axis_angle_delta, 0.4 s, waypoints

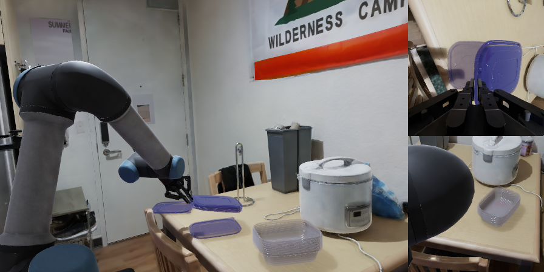R 445 405 144, 55 -16 -82, 79 -24 57, 5. Camera 19 -583 507, 46 88 -11, 88 -47 -6

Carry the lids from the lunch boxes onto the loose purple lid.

position: -0.4 0.8 -4.2; rotation: -0.98 0.19 0.03 0.2; gripper: 0.0
